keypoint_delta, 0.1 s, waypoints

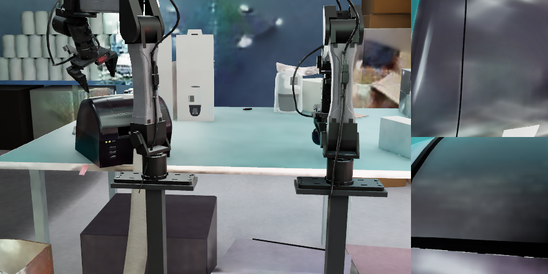R 377 316 1384, -3 100 -8, 100 3 1, 37. L -320 127 1387, 16 88 44, 70 -42 57, 94. Camera 369, 0 21 98, 100 1 0

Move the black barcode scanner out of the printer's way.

R526480494518502508498498516 L485502502497493508503499504
